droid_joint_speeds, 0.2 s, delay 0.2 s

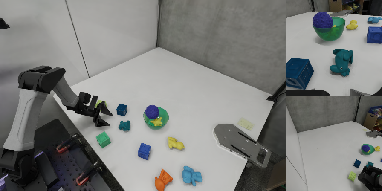R joints 33 142 62 15 70 69, 404 91 35, 64 -70 -32, -76 -64 -9, 68. Camera 168 -418 741, 52 50 -69, 70 -71 1

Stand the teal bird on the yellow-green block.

[-0.01, -0.01, 0.00, -0.02, -0.02, 0.02, 0.07]
